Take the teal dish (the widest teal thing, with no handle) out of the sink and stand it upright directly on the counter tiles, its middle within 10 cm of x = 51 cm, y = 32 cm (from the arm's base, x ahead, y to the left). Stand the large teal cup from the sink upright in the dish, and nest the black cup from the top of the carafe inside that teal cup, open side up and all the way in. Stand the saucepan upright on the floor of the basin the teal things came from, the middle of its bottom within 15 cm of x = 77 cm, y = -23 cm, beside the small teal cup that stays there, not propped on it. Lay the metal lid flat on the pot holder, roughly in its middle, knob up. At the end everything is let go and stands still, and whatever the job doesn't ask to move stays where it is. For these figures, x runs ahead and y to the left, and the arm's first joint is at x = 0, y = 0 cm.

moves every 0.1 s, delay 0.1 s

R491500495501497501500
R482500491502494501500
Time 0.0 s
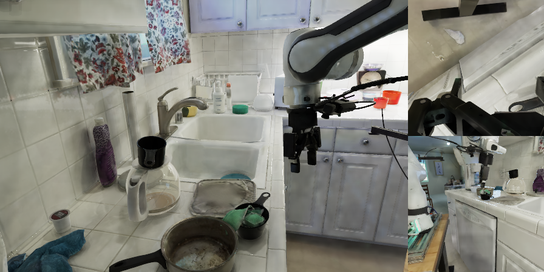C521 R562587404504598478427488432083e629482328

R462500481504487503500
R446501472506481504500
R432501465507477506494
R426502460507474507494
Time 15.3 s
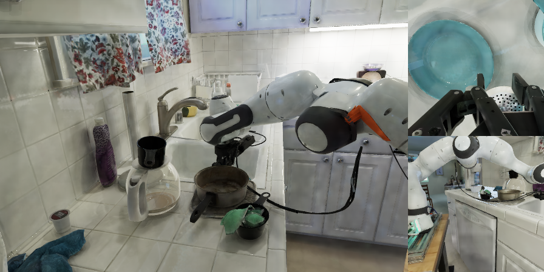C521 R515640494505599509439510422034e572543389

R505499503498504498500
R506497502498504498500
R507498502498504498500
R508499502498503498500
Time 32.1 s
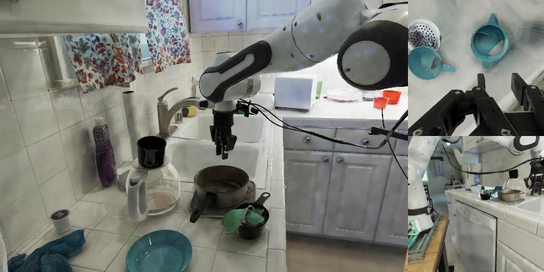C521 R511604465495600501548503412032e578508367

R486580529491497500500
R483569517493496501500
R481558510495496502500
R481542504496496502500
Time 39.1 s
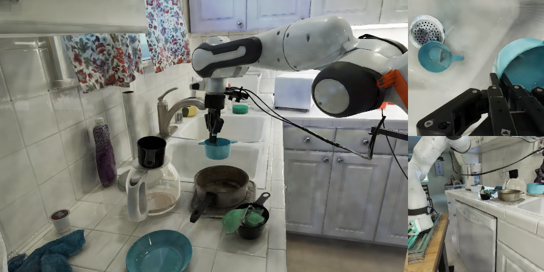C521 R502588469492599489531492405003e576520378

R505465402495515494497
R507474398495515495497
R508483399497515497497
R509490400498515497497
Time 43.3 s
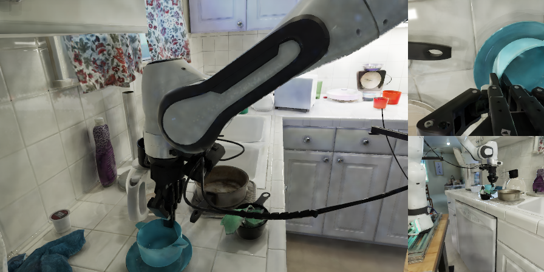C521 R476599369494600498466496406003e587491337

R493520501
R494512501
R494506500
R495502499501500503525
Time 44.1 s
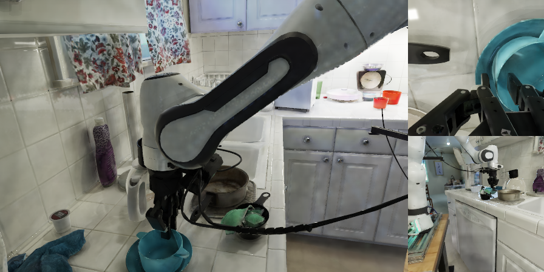C521 R475604370495600499466497406025e584493337

R499502499
R500502500
hold
hold
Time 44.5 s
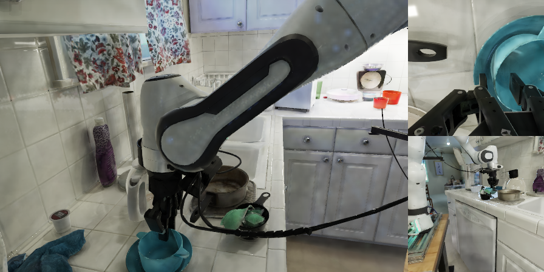C521 R474605370493600500466497406028e584493337

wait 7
R502488501
R503477503
R507457512502500504500
R512440521504501507500
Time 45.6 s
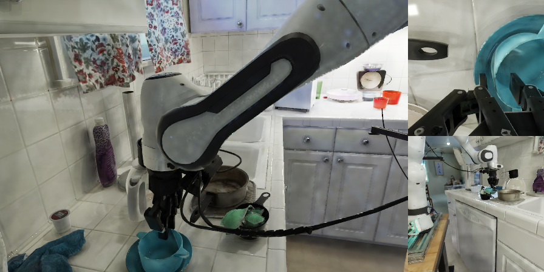C521 R474603370492600501466498406028e586492337

R518428537507501510500
R523424548509501512500
R524426556511501514500
R520430560511500515500
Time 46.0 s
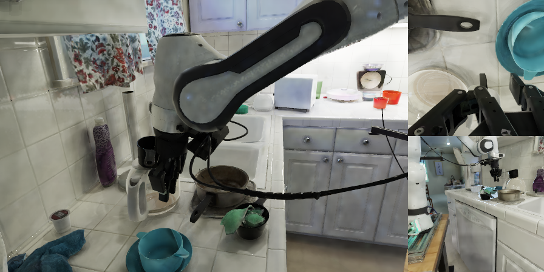C521 R475582382481598509465502406028e596488337

R511435560512499515500
R503438560512497514500
R493448554511497512500
R486456549510496511500
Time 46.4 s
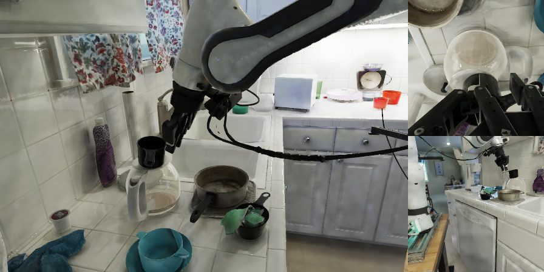C521 R477562401465591521463507408028e606485338

R483470539508496507500
R481482531506497505500
R484493521504497502500
R486499514502498501500
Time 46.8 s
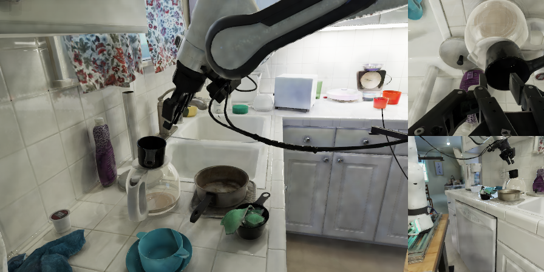C521 R474552411457586528463511408028e607484339

R490501510
R492500508
R494498507
R495498507
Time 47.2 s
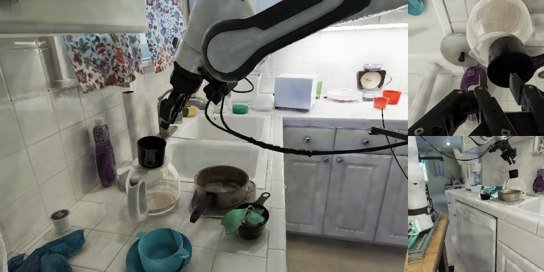C521 R473552412456585529463512408028e605485339

R495499506
R496500504
R498501501
hold
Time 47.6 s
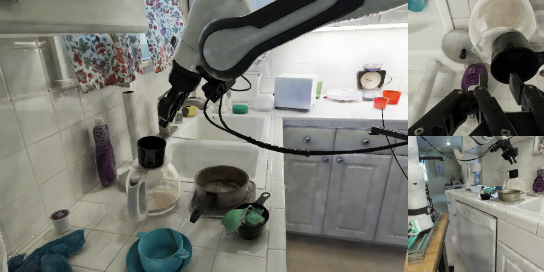C521 R471552414456585529464513408028e604485339

hold
R502500498
R502499498
R502499498
R502500498
R502500498
R502500498
R502500498
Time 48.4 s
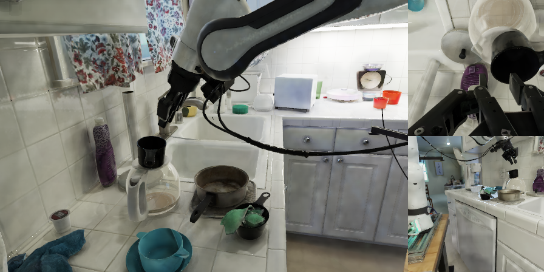C521 R471552414456585528464512407028e603485340

R501499498
R501499499
R501499499
R496506501
R491514504
R485525508499499499500
R480533512
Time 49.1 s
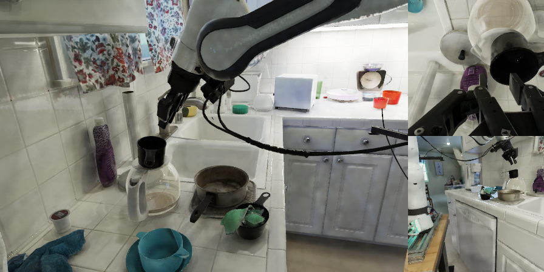C521 R471553414456586527464512407028e602486340

R478533514
R478528516
R481522515
R483516514502500502500
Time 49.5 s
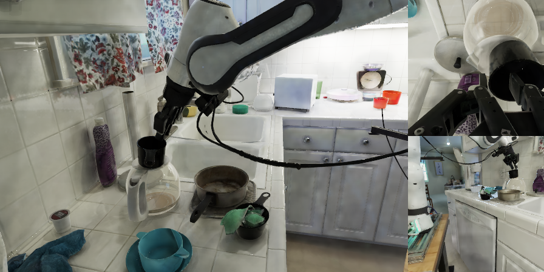C521 R468562415458587525465511407028e597488341

R487510512502500503500
R489505510502500503500
R491502508502500502472
R492501507502500502472
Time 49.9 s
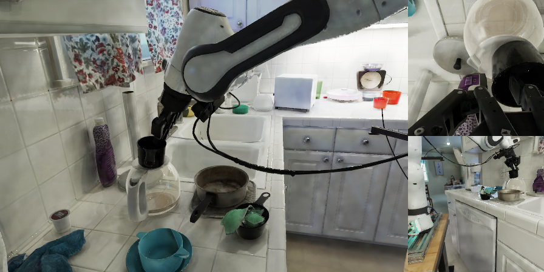C521 R466565417458587525465511407026e594489342

R492502506502500502475
R493503506502500502485
R494503505502500501494
R496504504
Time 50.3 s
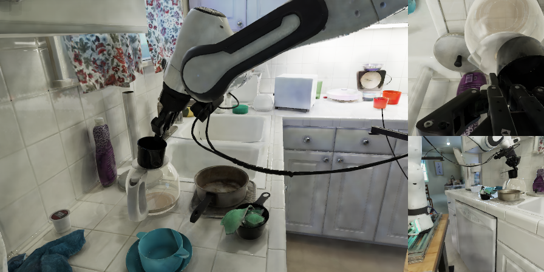C521 R465564417457586526465511407004e593489342

R497504503
R499504502
R500504501
R501504500
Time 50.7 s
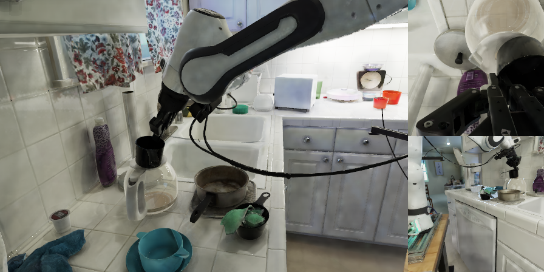C521 R463564418456586527465511407004e593490343

R501504500
R502504500
R502504500
R502504500
R502504500
R502504500
R502504500
R502504500
R502504500
R502504500
R502504500
R502504500
R502504500
R502504500
R502504500
R504498494499499499496
R507493487498498498496
R511492473497496495496
R516491459495493493496
R522493444494490491496
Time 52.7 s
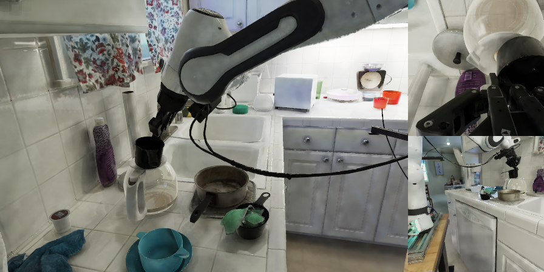C521 R463565416457586526467512406004e593489342

R526494436494488490496
R529500425494486488496
R531506418495484487496
R527517417497484487496
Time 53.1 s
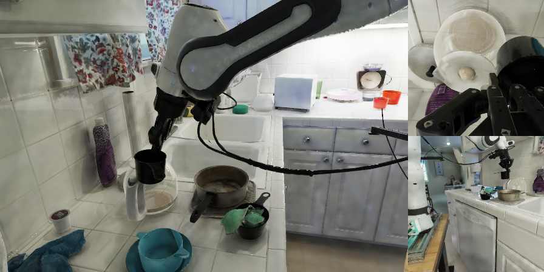C521 R466568399464592516480509403004e596488340

R521524419499485488496
R515526432500488490496
R511525445500491492496
R510519465500495495496
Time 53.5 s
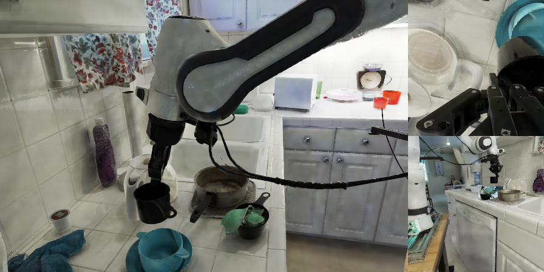C521 R469578376473596510497509400004e597487336

R508514480501498497496
R507504492
R505496497
R504491498
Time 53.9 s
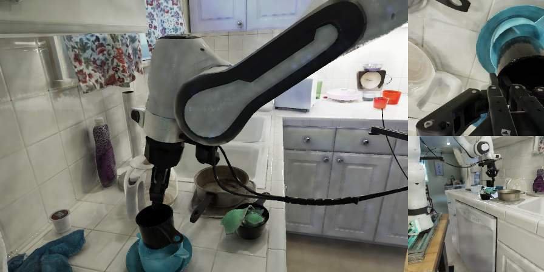C521 R470585369478597508502509400004e595487335

R503488498
R504488497
R504490497
R505493498
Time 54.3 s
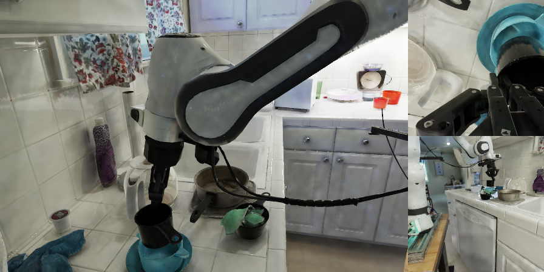C521 R470584369477597510501510401004e596487335

R505498500
R504501501
R502502501
hold
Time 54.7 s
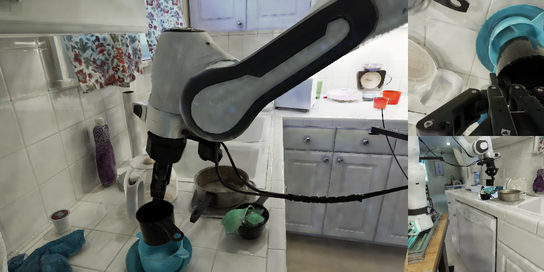C521 R471582369476597510500510400004e598487335

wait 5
R499510500499500499496
R499520500498500499496
R499531500
R498538500
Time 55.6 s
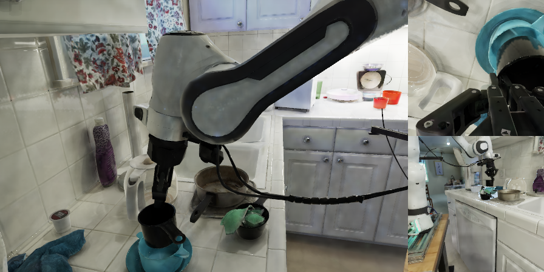C521 R472585369477597509500510400004e597487335

R496537500
R495534500
R495527501
R495521501
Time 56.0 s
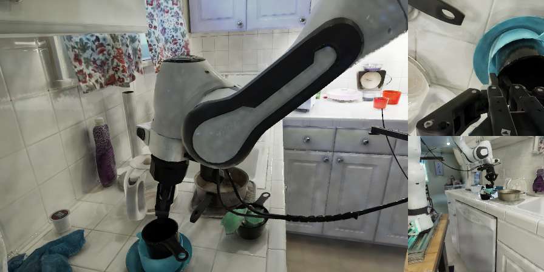C521 R472595368478597510501510400004e594488335

R496514500
R496508500
R496504500497500502518
R496503500497500502518
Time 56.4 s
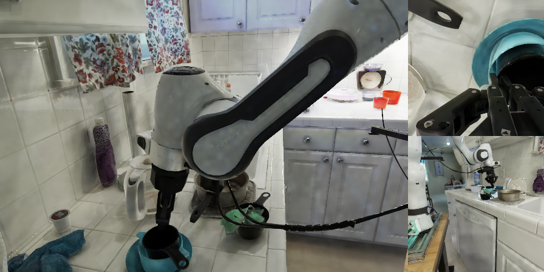C521 R472598368478597510501510401004e592489336

R496503500498500502518
R497503501498500501514
R498503501498500501505
R498503501
